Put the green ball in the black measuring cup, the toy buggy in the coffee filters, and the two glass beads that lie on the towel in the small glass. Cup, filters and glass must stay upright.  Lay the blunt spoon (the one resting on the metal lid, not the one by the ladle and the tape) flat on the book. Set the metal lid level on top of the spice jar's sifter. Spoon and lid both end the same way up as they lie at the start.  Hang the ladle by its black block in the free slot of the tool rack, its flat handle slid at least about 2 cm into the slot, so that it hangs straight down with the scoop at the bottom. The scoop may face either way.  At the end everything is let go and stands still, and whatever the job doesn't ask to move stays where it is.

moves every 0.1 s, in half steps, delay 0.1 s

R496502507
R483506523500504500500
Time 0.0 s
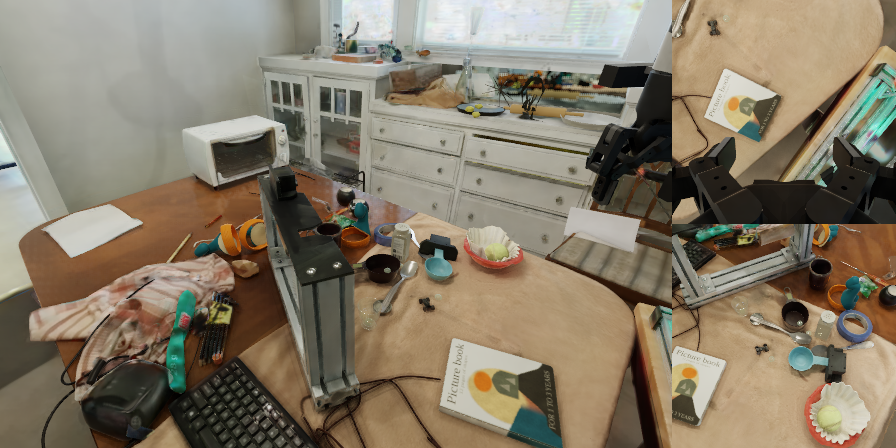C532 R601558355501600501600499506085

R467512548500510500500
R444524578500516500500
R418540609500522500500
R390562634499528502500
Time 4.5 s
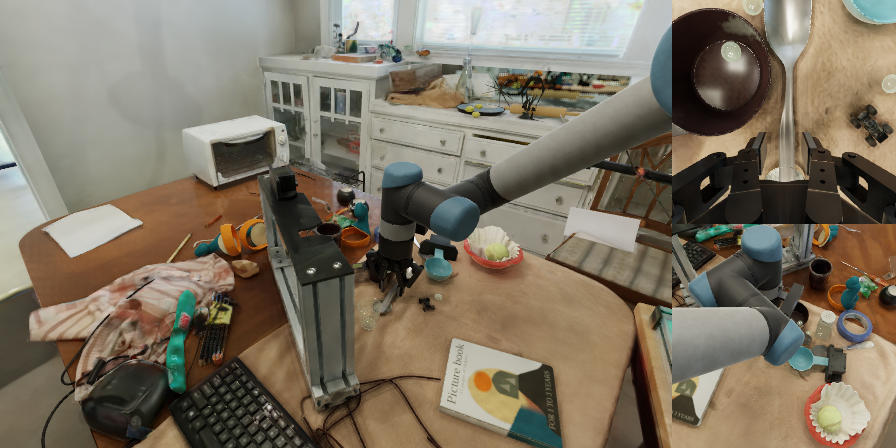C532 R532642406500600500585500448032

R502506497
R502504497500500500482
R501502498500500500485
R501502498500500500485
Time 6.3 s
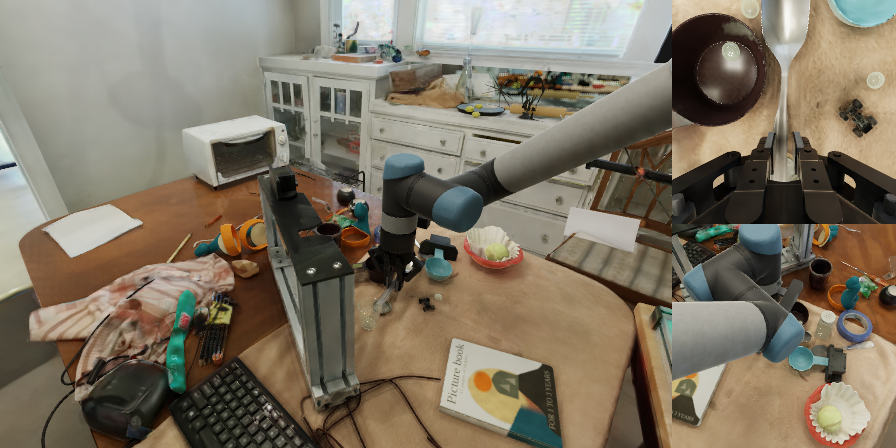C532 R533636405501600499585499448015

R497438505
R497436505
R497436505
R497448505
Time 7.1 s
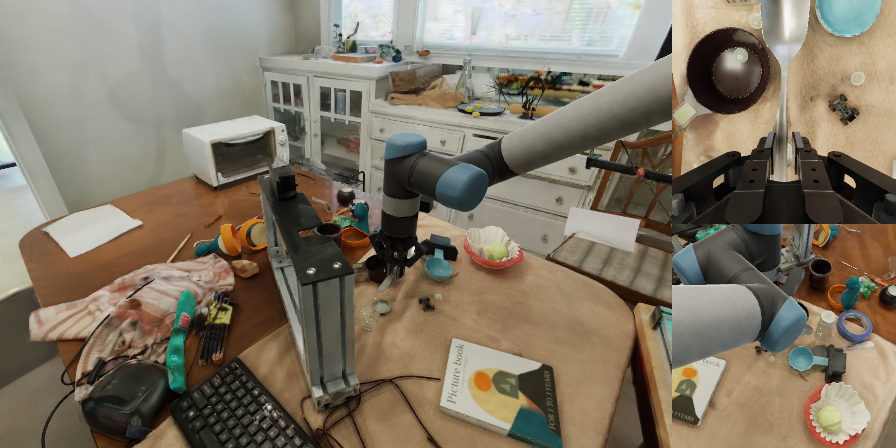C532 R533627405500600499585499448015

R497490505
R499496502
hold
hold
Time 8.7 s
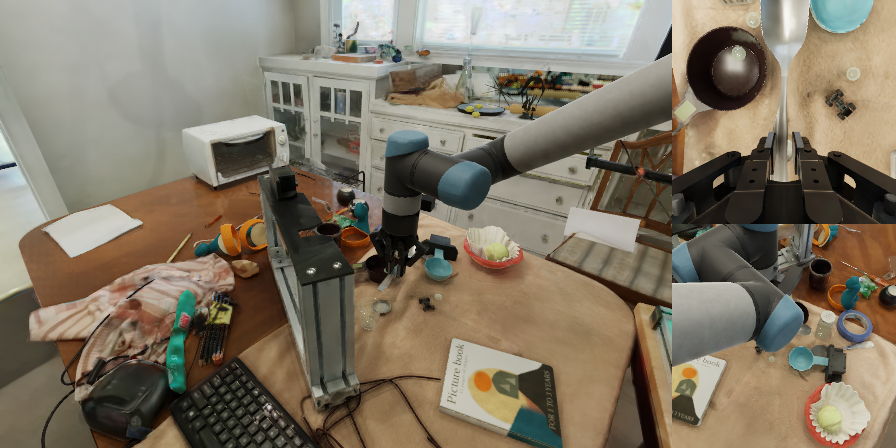C532 R534626401501600500582499443015

R575512316503562495490
R593516292503570495490
R609518278503574495490
R620522275505574496490
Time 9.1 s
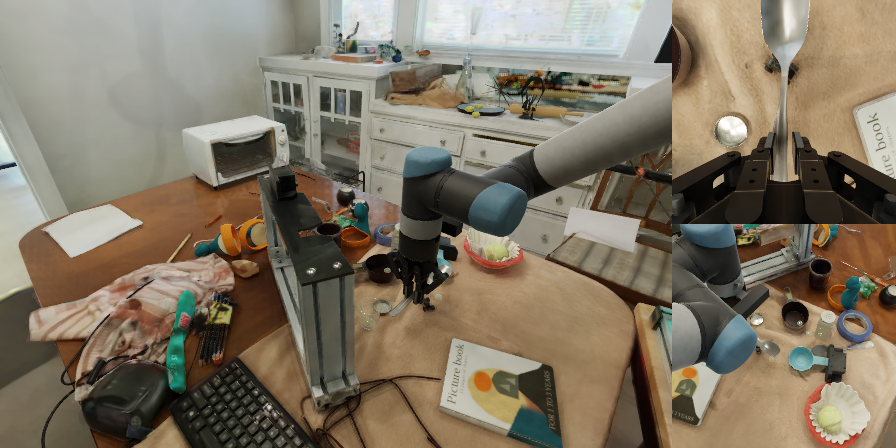C532 R541628382503600500568498427015

R624522283505572496490
R620522304505566496490
R608518336505556496490
R584514378505542496490
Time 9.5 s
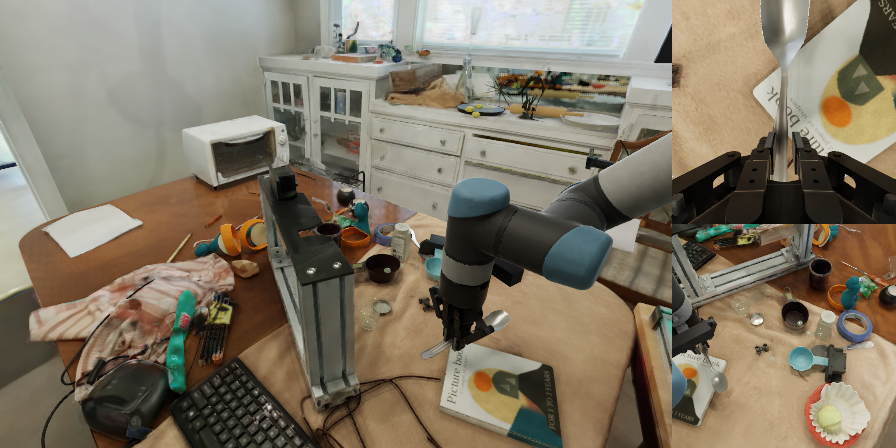C532 R557631353505600501540499409015

R557508420504528498490
R534504453503516499490
R518500476503508499490
R509498489
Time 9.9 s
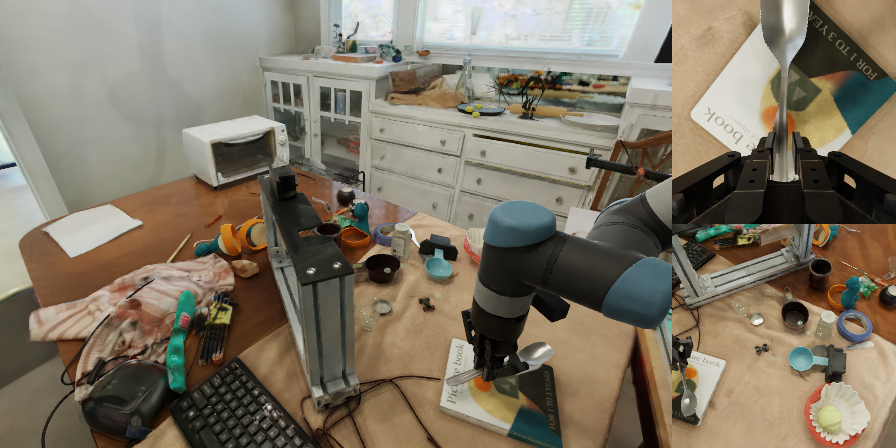C532 R563632344506600501530499405015

R505498496
hold
hold
hold
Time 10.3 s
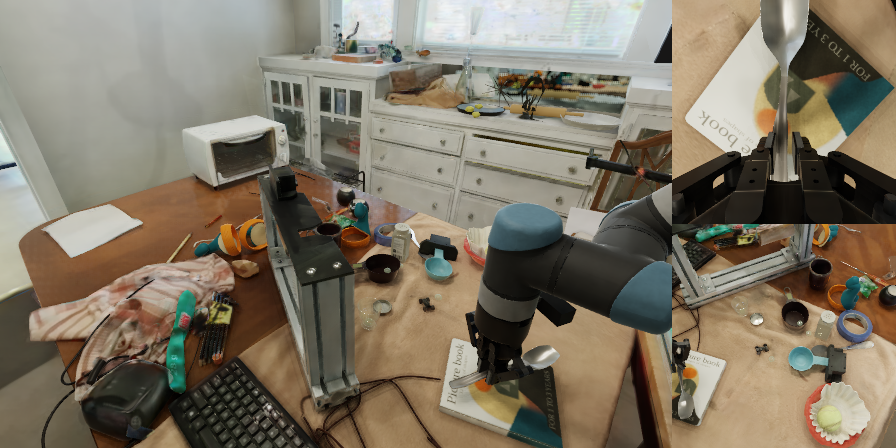C532 R564632343506600502529500404015

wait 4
R498508499
R498516499
R498524499
R498530499
R499534497
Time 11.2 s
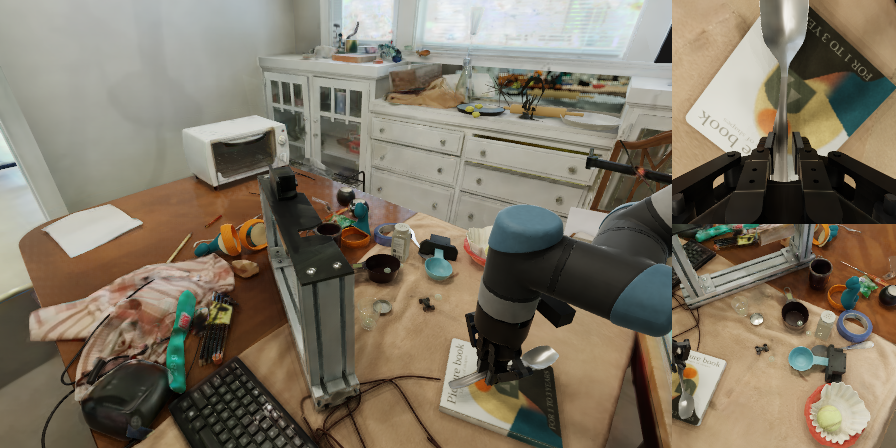C532 R564633343506600502529500404015

R499536497
R499534497
R499530497
R500524496
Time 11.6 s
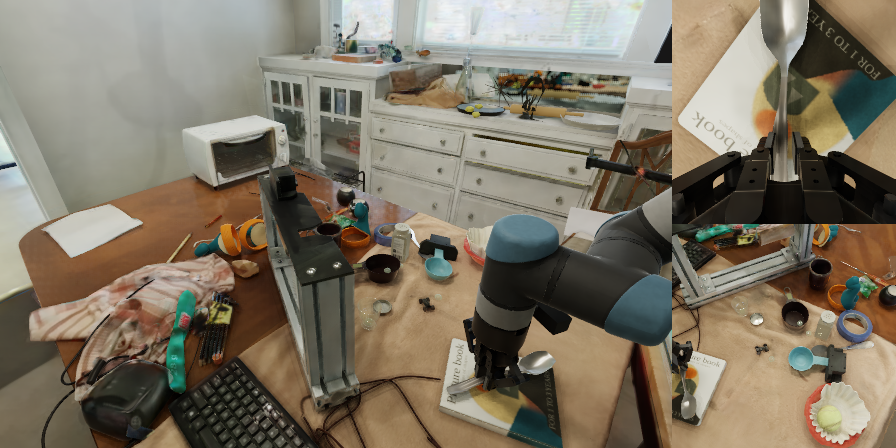C532 R564637343506600502529501404015

R502520497
R502514497498498499514
R502512497498498499513
R501508498498498499513
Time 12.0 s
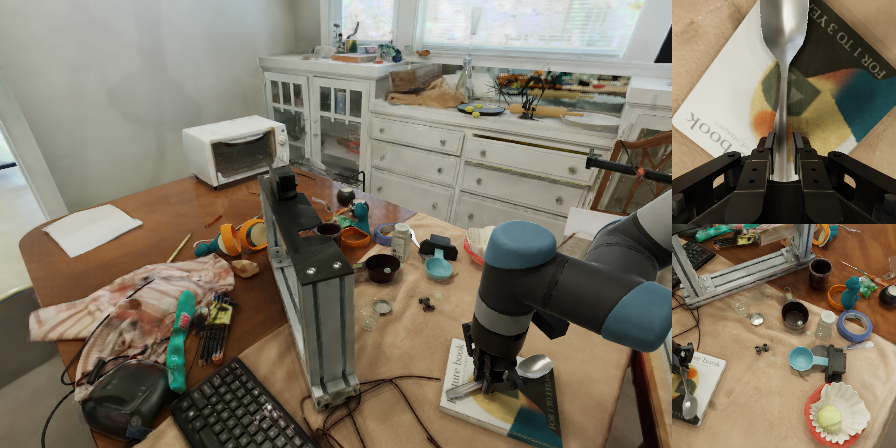C532 R564639343506600502530501404015

R501506498498500499513
R501506498500500500507
R501504498
R501504498
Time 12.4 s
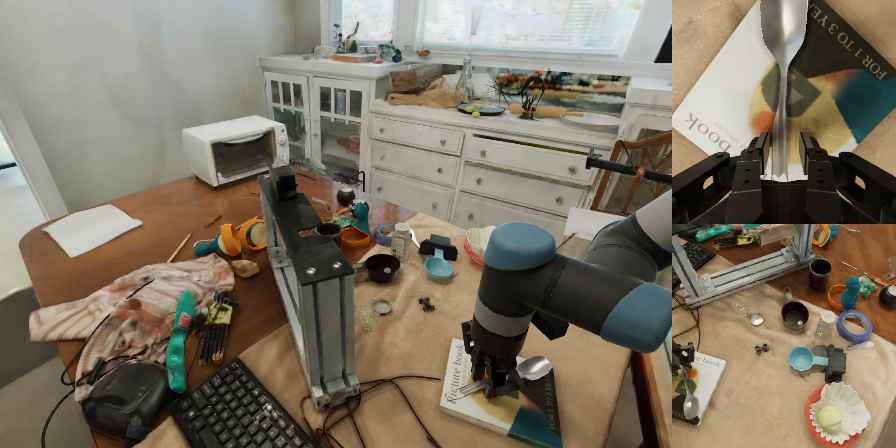C532 R564639343506600502530500405028

hold
hold
hold
hold
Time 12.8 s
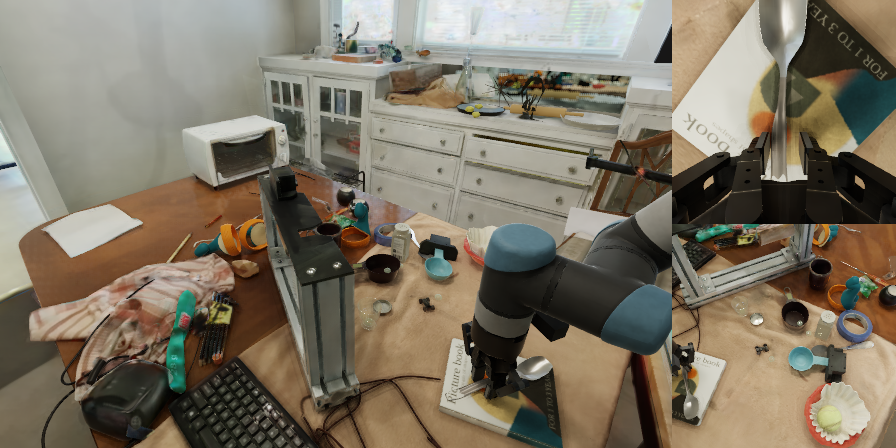C532 R564640343506600502530500405027

hold
R500488500
R500476500
R500464500
R499454502
R496450502499500502540
R495446504499500502540
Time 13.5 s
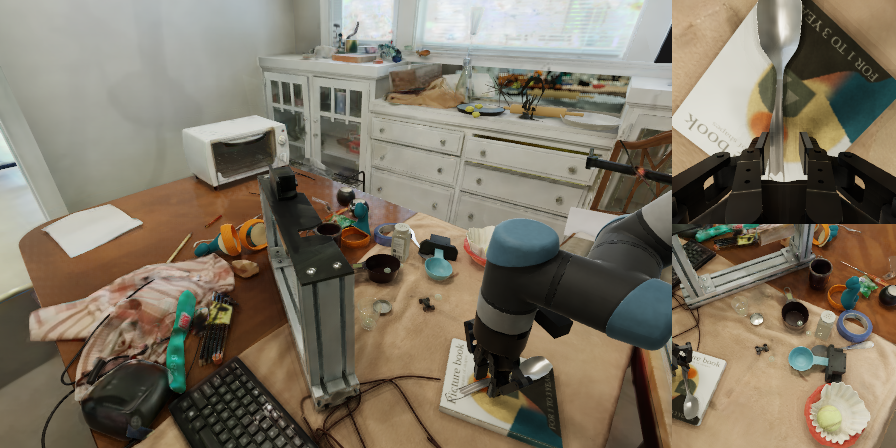C532 R564636342506600502530500405027

R495456504499500502540
R496468507502500501540
R496478507502500501530
R496486507502500501516
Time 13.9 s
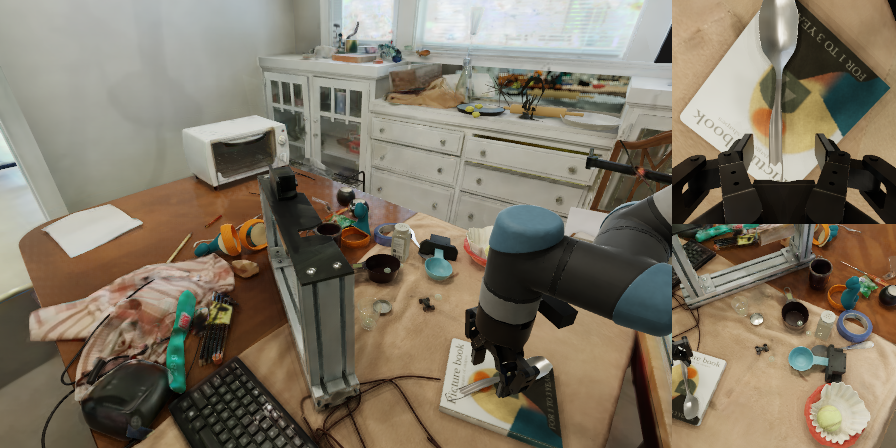C532 R564632342506600501530499405067

R496490507
R496492507
R497492505
R497494505
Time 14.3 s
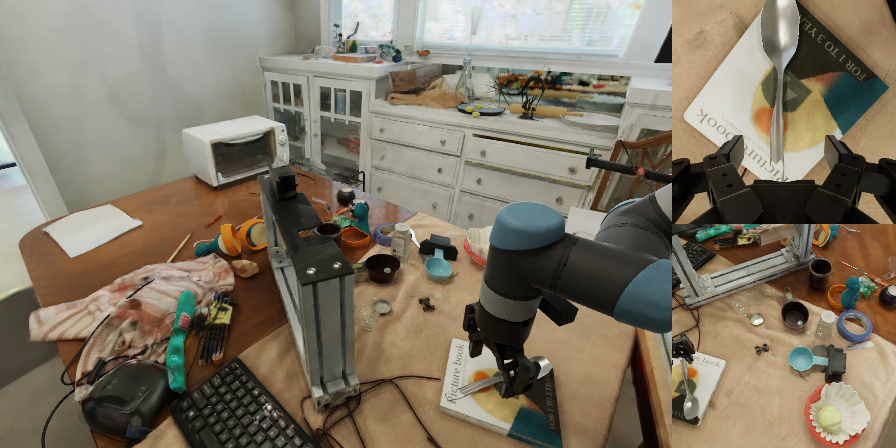C532 R564631342506600501530499405070

R498496503
hold
hold
hold
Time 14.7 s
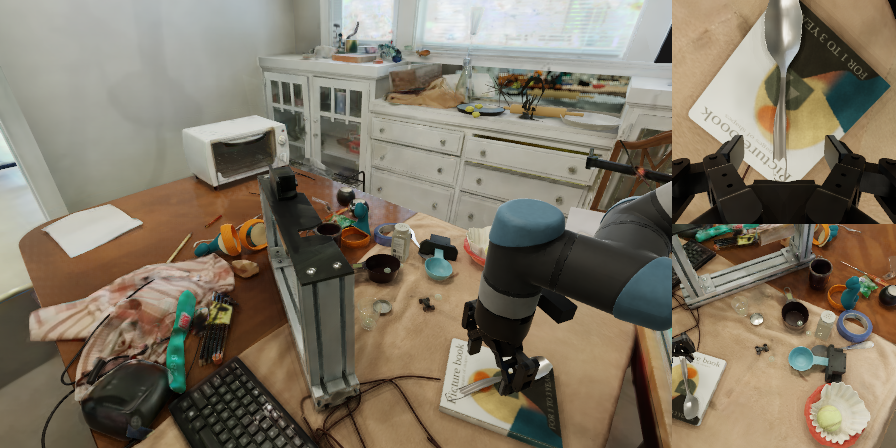C532 R563630343506600502530500405070

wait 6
R502502501
R501502506500496500500
R500502514500492500500
R500500523498488499500
R499498535497482501500
R498496548497476501500
R499494561497470501500
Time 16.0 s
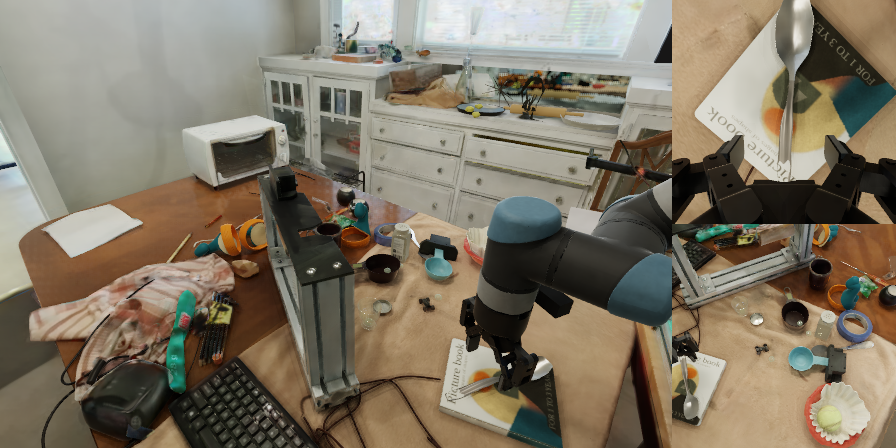C532 R564630346506600502534500406070

R500492571497466501500
R501492581497460501500
R505492590497456501500
R507490599494452501500
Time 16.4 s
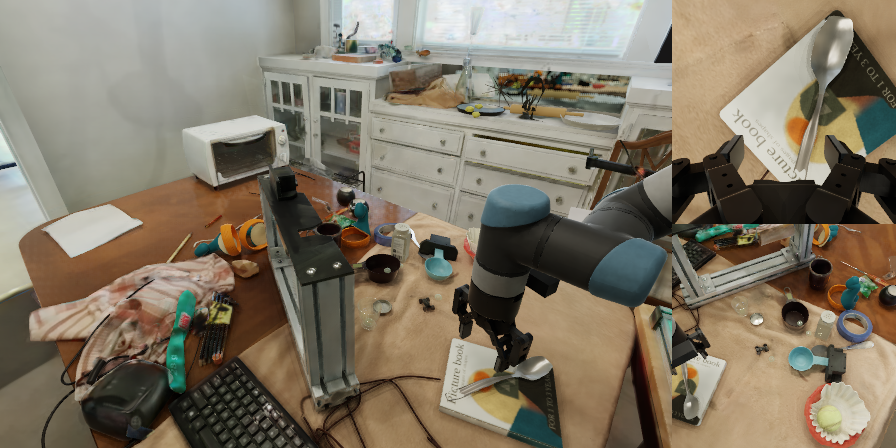C532 R564630355505600502549499413070

R511490606494450501500
R516490614494446501500
R522490620496444502500
R526488625496440502500
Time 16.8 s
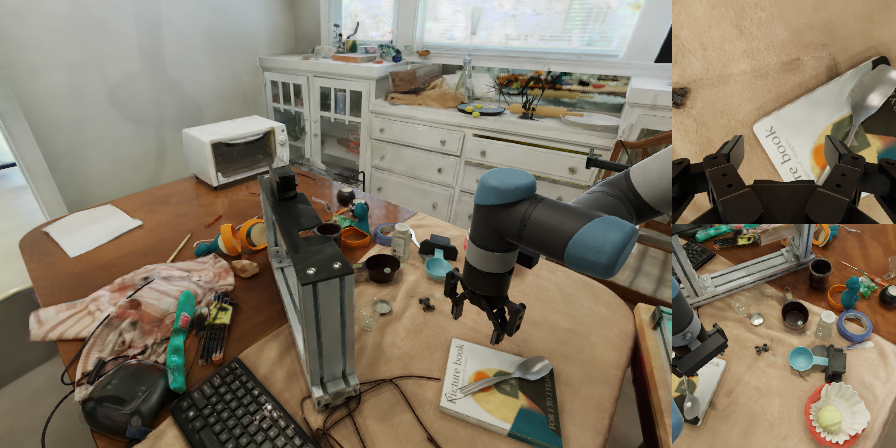C532 R565629366505600501564497423070

R532488629496438502500
R538488632496436502500
R544488634496436502500
R548488634496436502500
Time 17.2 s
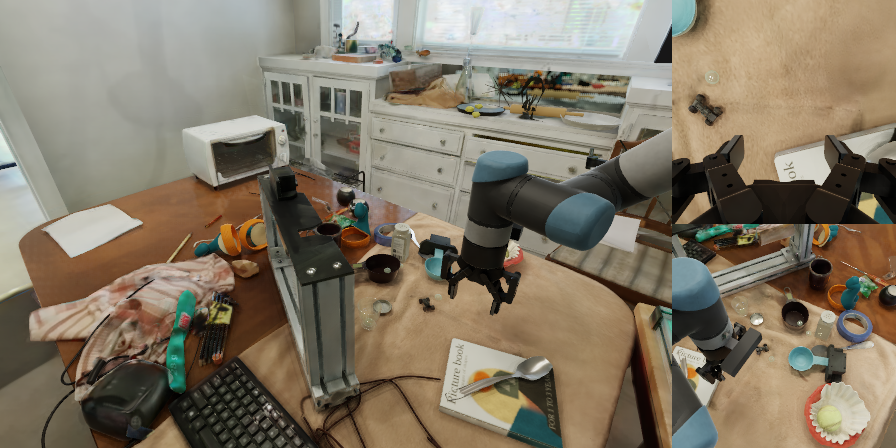C532 R570627383504600500583497445070

R555488634496436502500
R561488633496436502500
R565488630498436503500
R568488628498436503500
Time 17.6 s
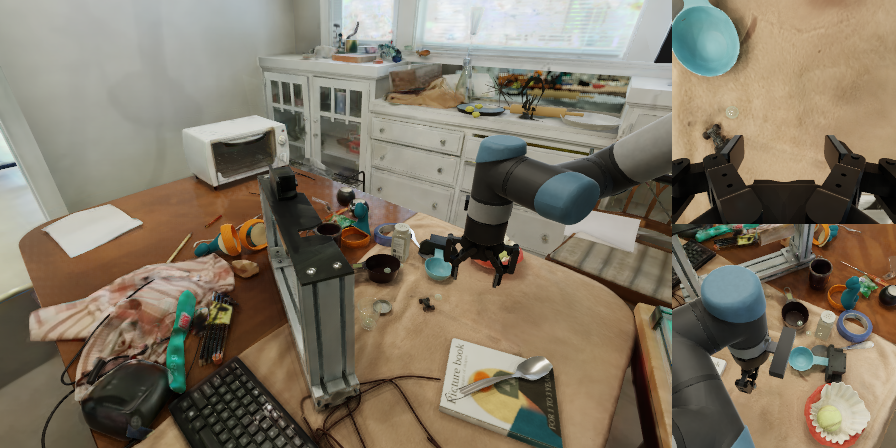C532 R576626399503600500595497469070

R573490624498436503500
R575490618498438503500
R578490613499440502500
R577490607499444502500
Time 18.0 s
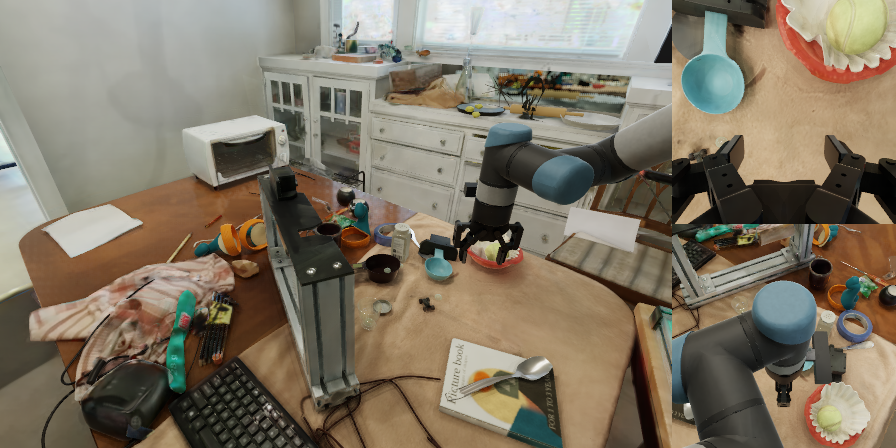C532 R584624412502600500600498492070

R577490600499446502500
R575492592499450502500
R573492583501454503500
R568494576501458503500
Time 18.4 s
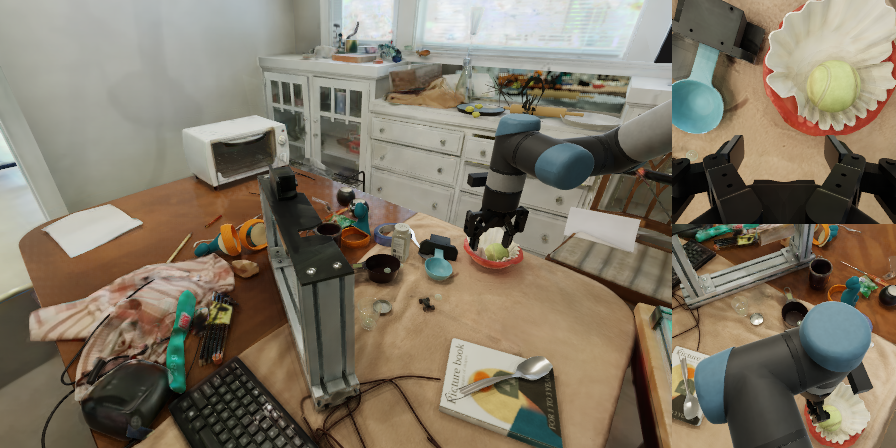C532 R593623424501600500599499515070

R562494567501462503500
R554494557499468502500
R546496548499472502500
R536496537499478502500
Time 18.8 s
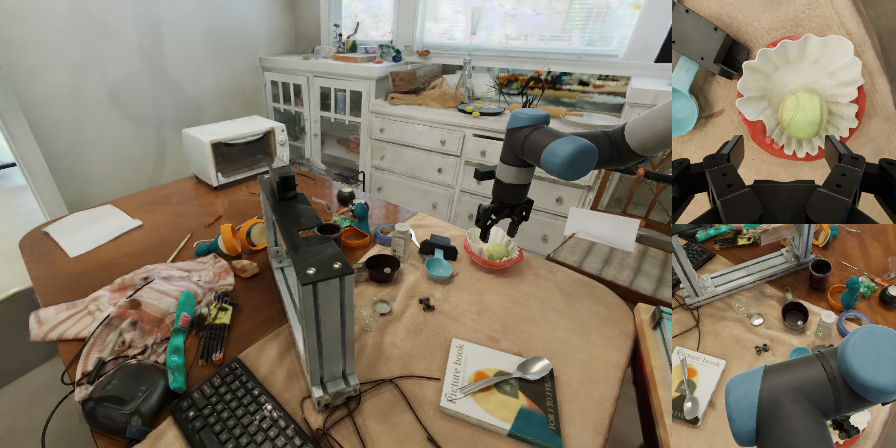C532 R602622433501600500595499532070

R526498526499484502500
R515498517500490500500
R508500510
R504500505
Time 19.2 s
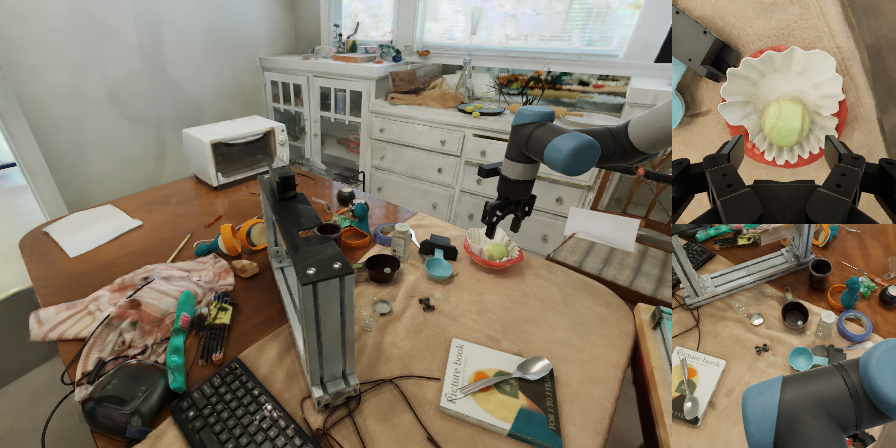C532 R605622436500600500593500538070

hold
hold
hold
hold
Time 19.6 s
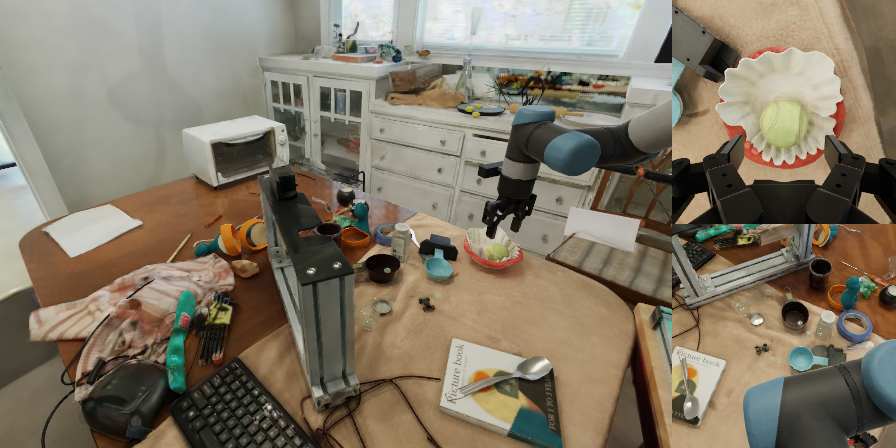C532 R605622436500600500592500538070

hold
R500512500
R500524500
R500534500
R501542498
R499546497
R500550496
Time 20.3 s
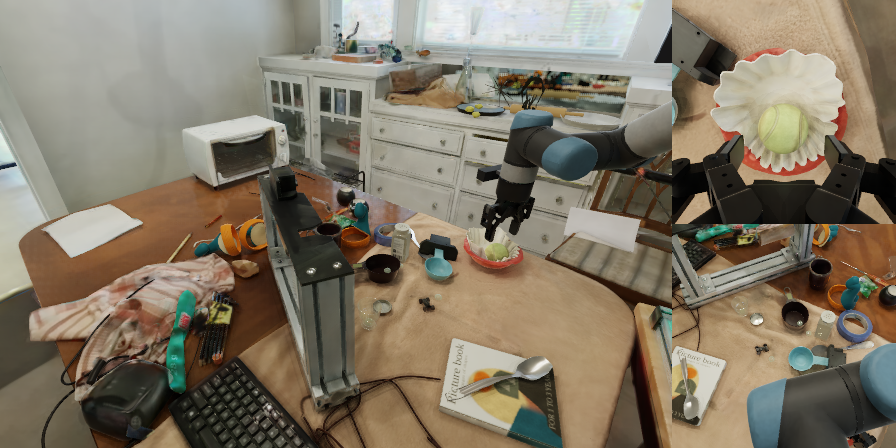C532 R605626437500600500592500538070

R500550496
R501552494
R501552494
R501552494
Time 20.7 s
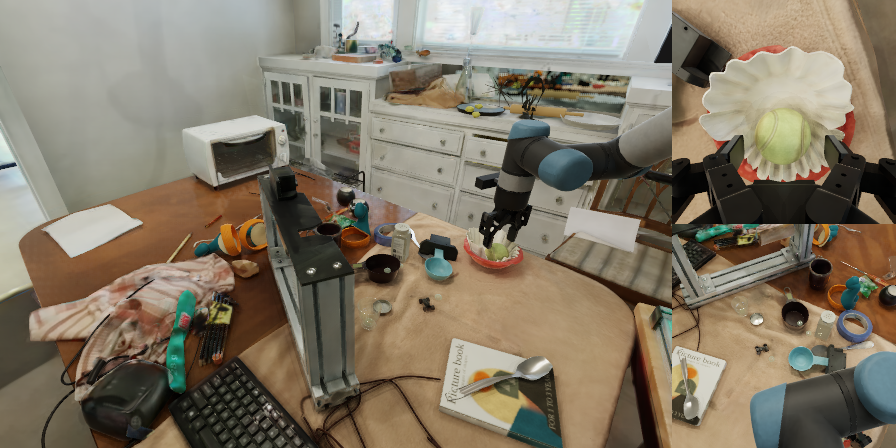C532 R605631437500600500592500538070

R500544493
R500536493
R500528493
R500520493
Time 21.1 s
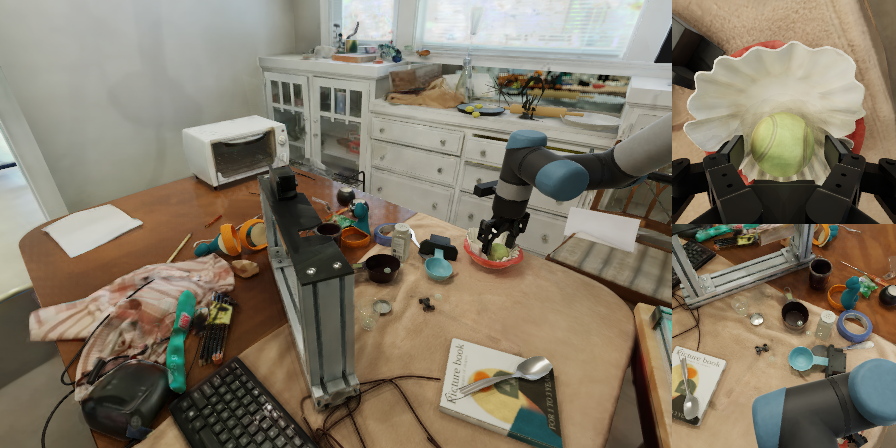C532 R605636437500600500592500538070

R501514494499500502460
R500510496499500502460
R500508496499500502460
R499506494
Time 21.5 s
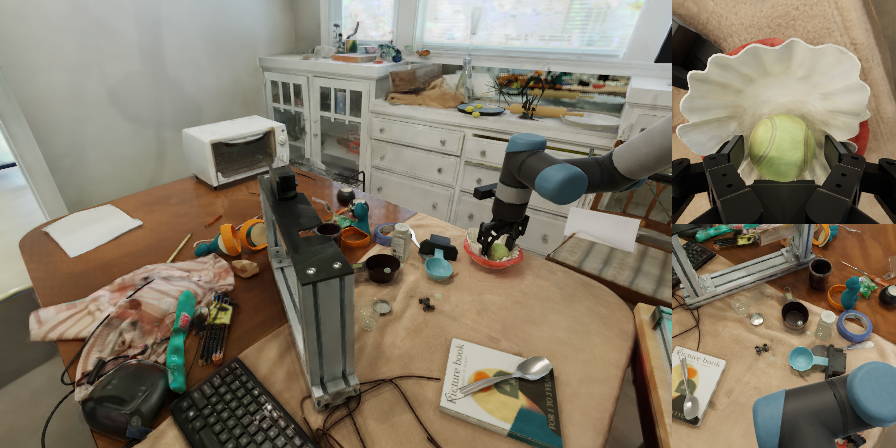C532 R605637437500600500592500538064

R499504494500500500460
R500504493498500499460
R499504494498500499460
R499504494498500499460
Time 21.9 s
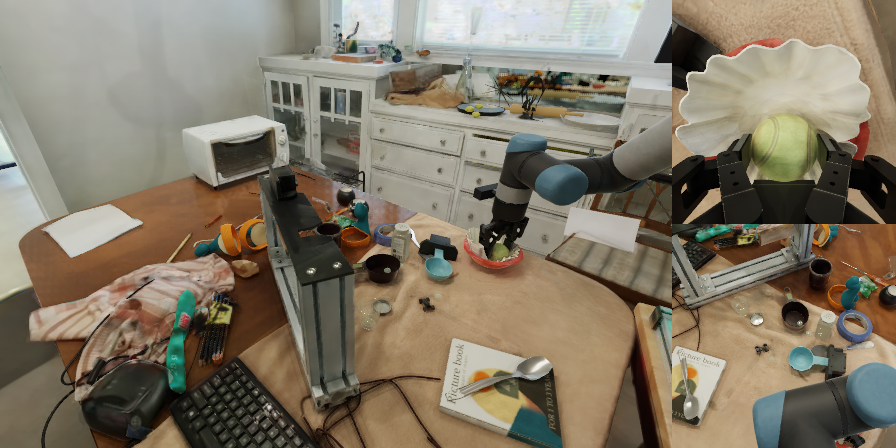C532 R605638437500600501592500538056

R499504494
R499504494
R499504494
R499504494
R499492494
R499480494
R499468494
R498458496
R498450499
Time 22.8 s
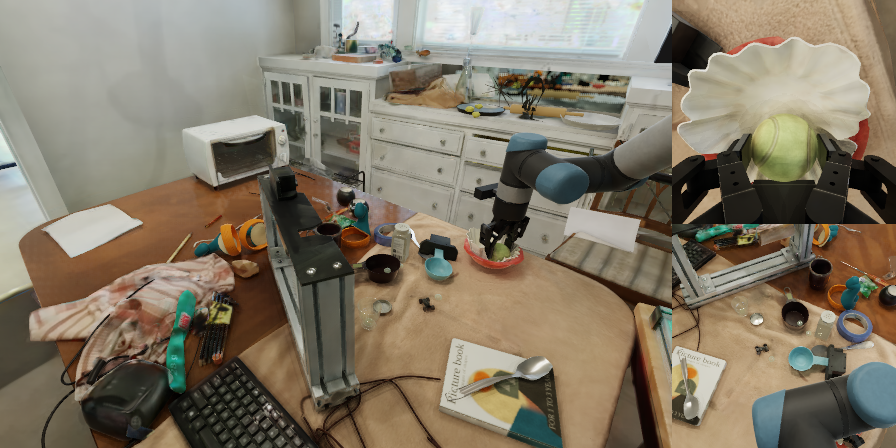C532 R605637436500600499592500538056

R497446501
R498442503
R498440503
R498440503
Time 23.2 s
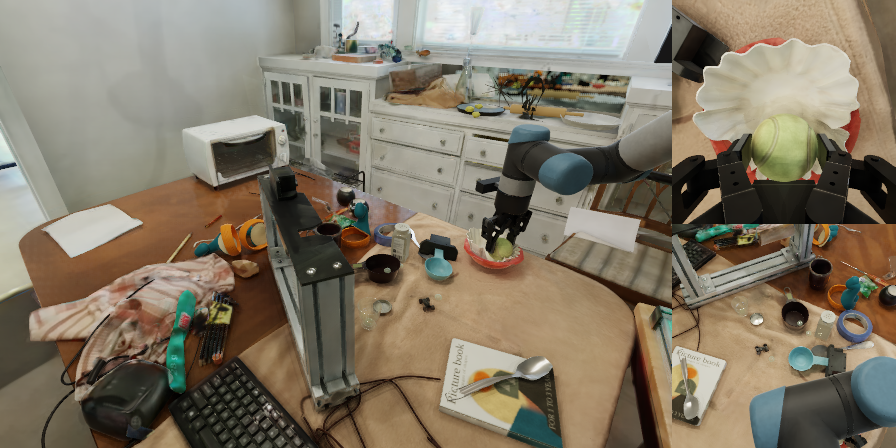C532 R606632436500600499592500538056

R498440503
R497440505
R497440505
R497440505
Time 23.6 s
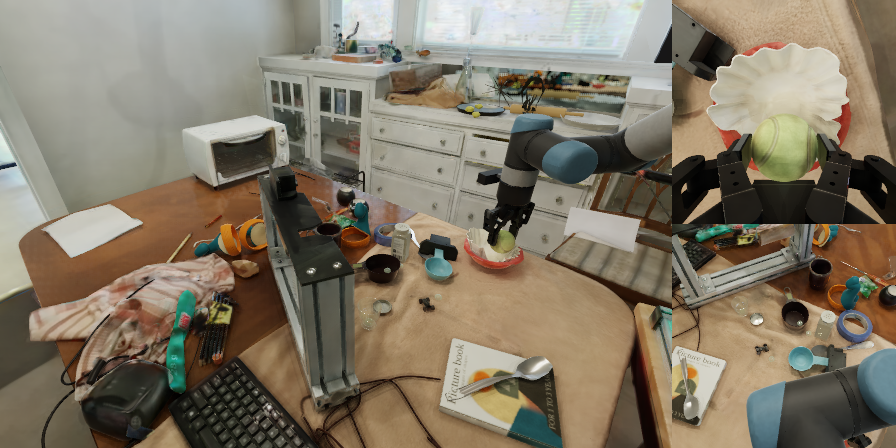C532 R606625436500600499592500538056

R497440505
R498438503
R498438503
R498438503
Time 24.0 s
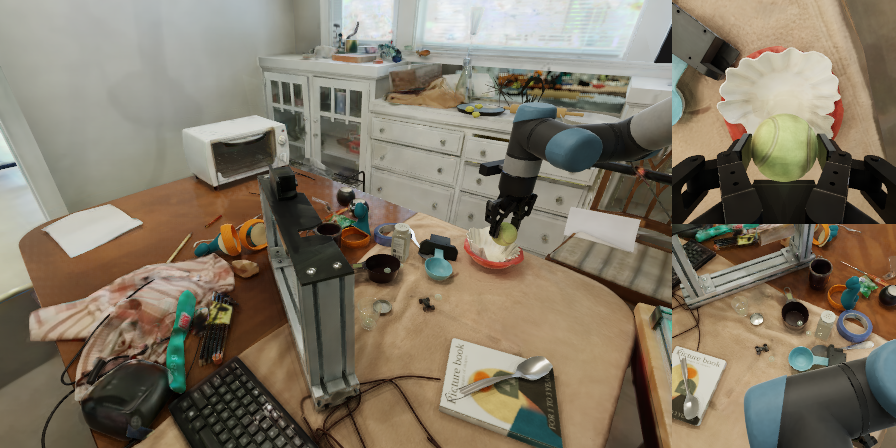C532 R606619436500600499592500538056

R498438503
R498452503
R498464503
R498474503
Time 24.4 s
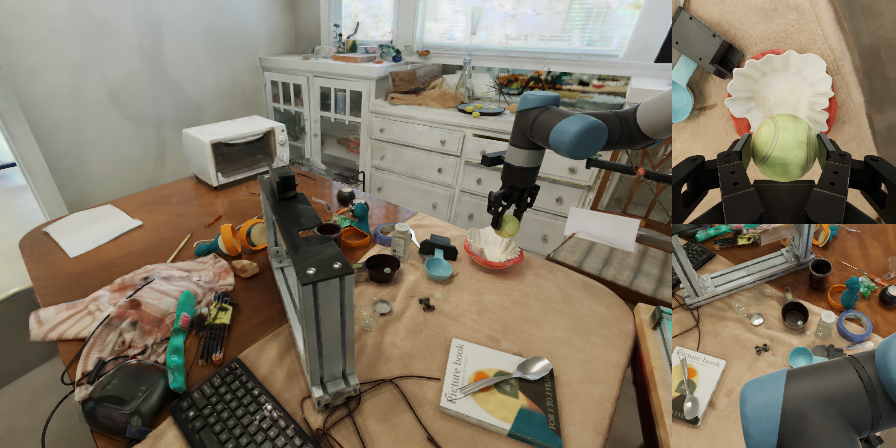C532 R606614436500600499592500538056

R498480503
R498484503
R498488503
R498492503
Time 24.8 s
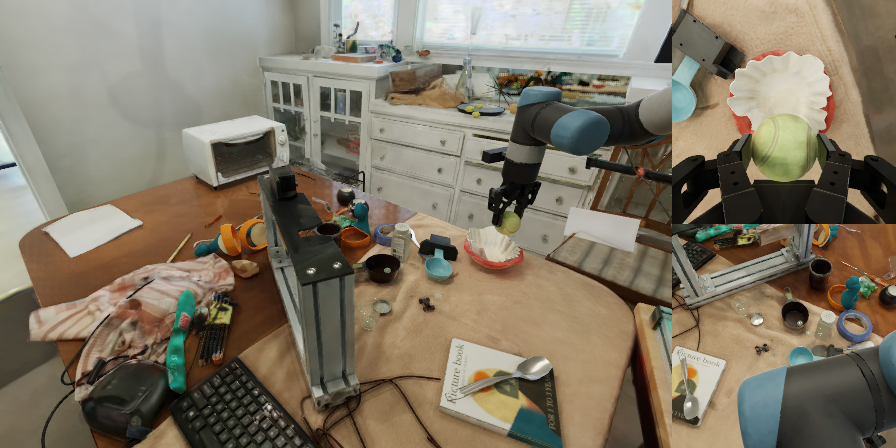C532 R606612436500600499592500538056

R497496501
hold
hold
hold
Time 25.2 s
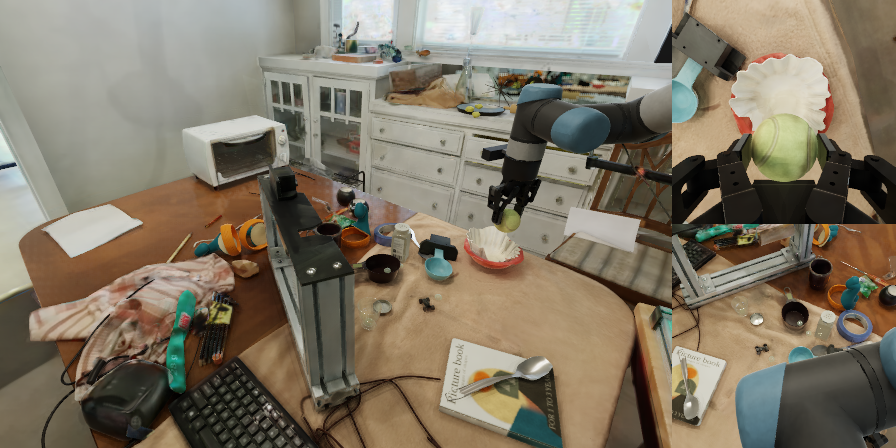C532 R605611436500600500592500538056

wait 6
R469504504
R387510511
R269518511
R284516509
R192524486
R258520483
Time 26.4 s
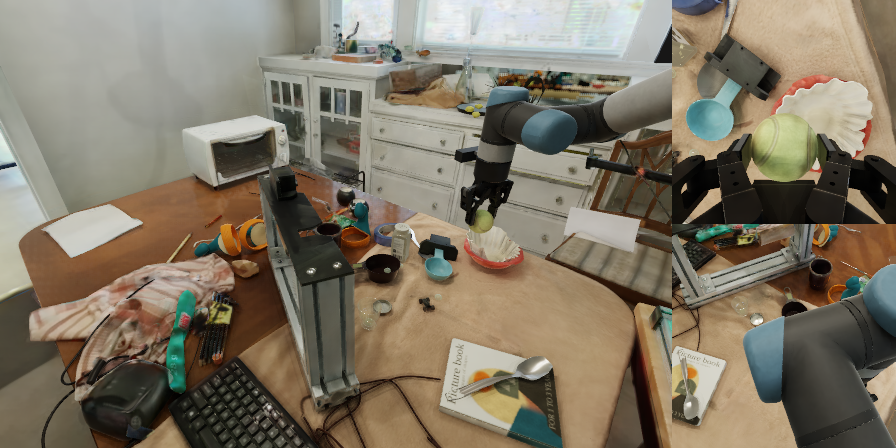C532 R586613438500600500592500538056

R196530451
R265524454
R237530430
R305522442
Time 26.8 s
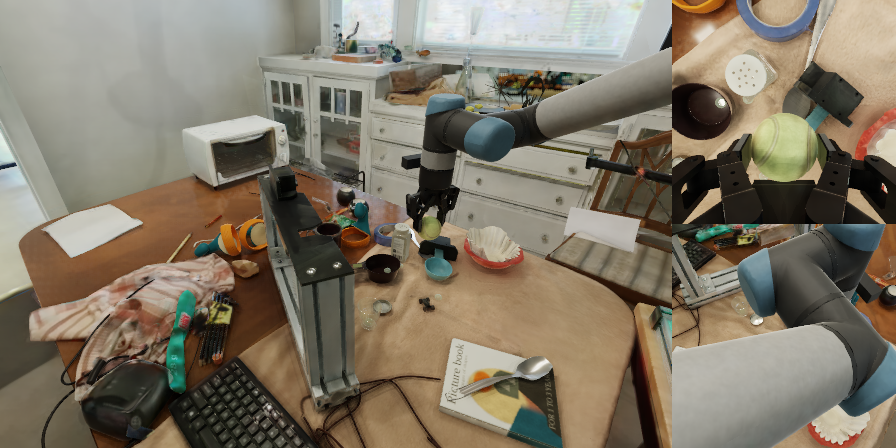C532 R554616434500600500592500538056

R328522439
R384514456
R426510470
R458506483
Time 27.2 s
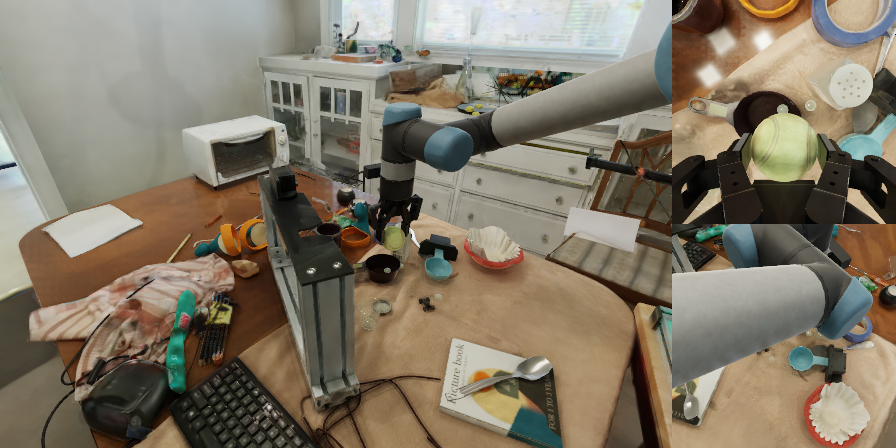C532 R532618427500600500592500538056

R478504493
R489502498
R496500500
hold
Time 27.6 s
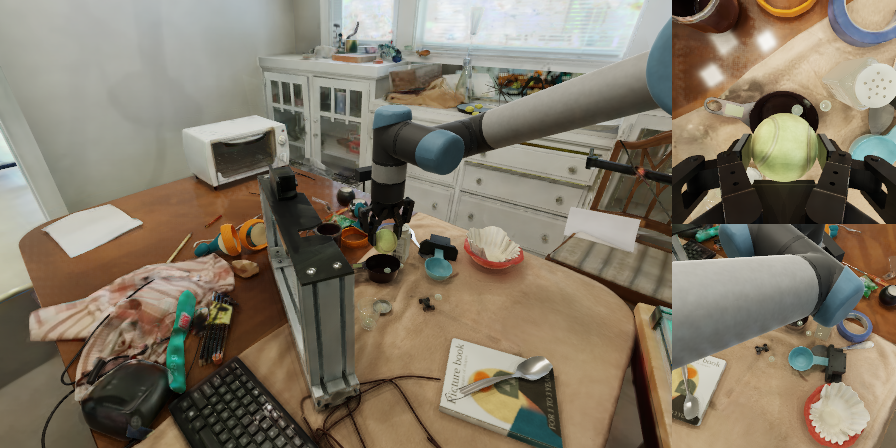C532 R529619426500600500592500538056

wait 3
R502510501
R502520501
R502530501
R504538500
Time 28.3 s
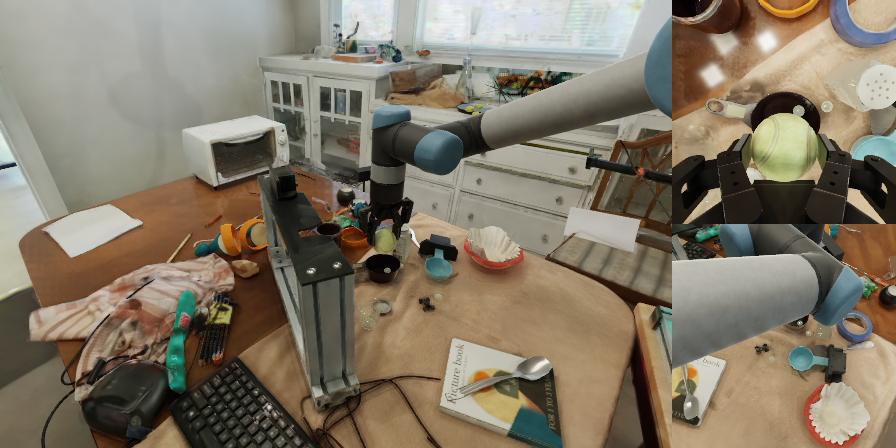C532 R528619426500600500592500538056

R504542500
R504544500
R504544500
R504546500
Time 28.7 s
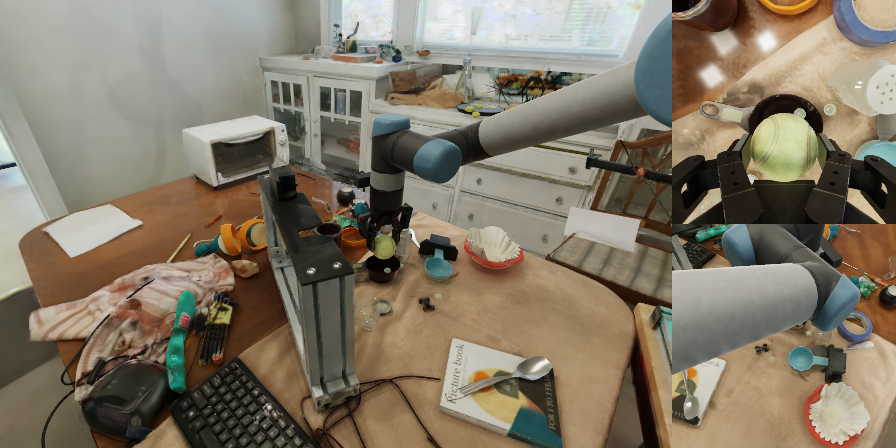C532 R528623426500600500592500538056

R506546499
R506546499
R506546499
R506546499
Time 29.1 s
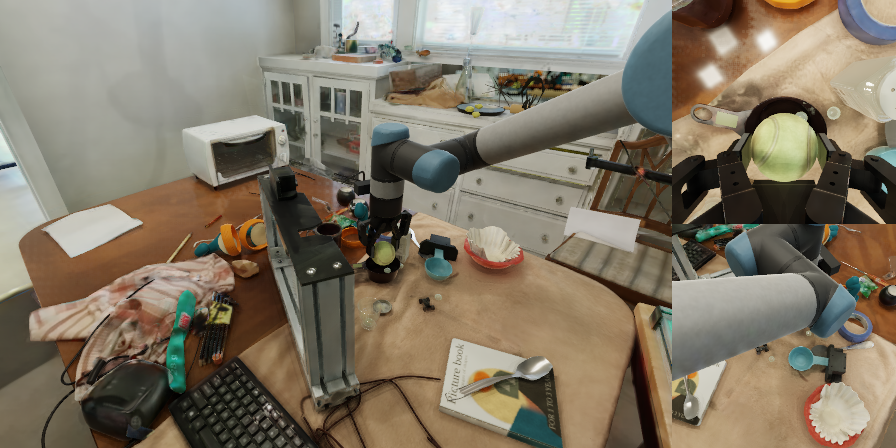C532 R528628426500600500592500538056

R506540499
R506536499
R506528499
R504522500
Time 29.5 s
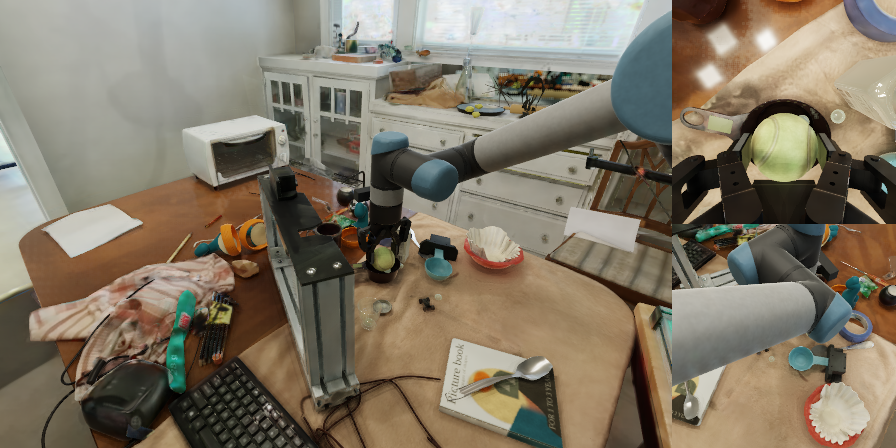C532 R528633426500600500592500538056

R504516500500500500514
R504512500500500500512
R504508498500502500512
R504508498500502500512
